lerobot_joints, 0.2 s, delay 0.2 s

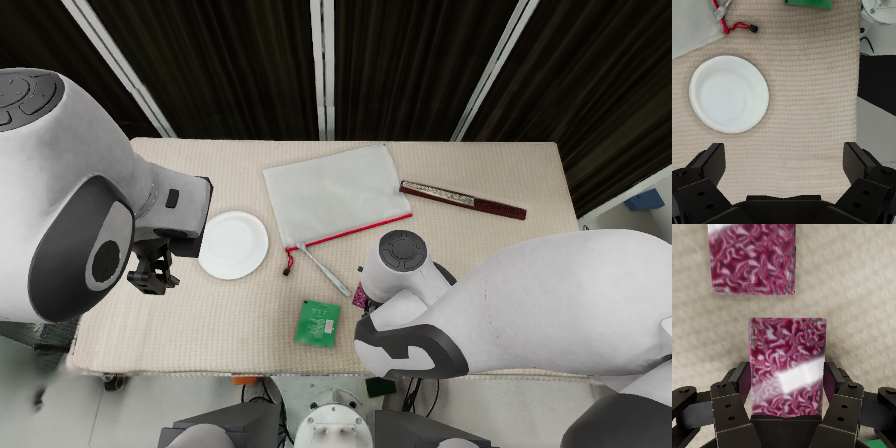R joints 9 13 14 -158 -16 169 102, 341 -77 15, 0 0 -100, -95 31 0, 54. L joints 1 -42 -1 -154 1 112 45, 328 253 312, 1 2 -100, -100 1 -1, 85. Camera 164 26 835, 39 -1 -92, 5 -100 3
{"right_j1.pos": 9.0, "right_j2.pos": 12.6, "right_j3.pos": 14.0, "right_j4.pos": -157.5, "right_j5.pos": -16.4, "right_j6.pos": 169.2, "right_j7.pos": 101.6, "right_grip.pos": 63, "left_j1.pos": 0.7, "left_j2.pos": -41.7, "left_j3.pos": -0.8, "left_j4.pos": -153.6, "left_j5.pos": 0.7, "left_j6.pos": 112.4, "left_j7.pos": 45.2, "left_grip.pos": 100}

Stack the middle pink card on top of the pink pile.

{"right_j1.pos": 8.6, "right_j2.pos": 11.2, "right_j3.pos": 15.1, "right_j4.pos": -157.8, "right_j5.pos": -15.1, "right_j6.pos": 168.0, "right_j7.pos": 101.0, "right_grip.pos": 60, "left_j1.pos": 0.7, "left_j2.pos": -41.7, "left_j3.pos": -0.8, "left_j4.pos": -153.6, "left_j5.pos": 0.7, "left_j6.pos": 112.4, "left_j7.pos": 45.2, "left_grip.pos": 100}
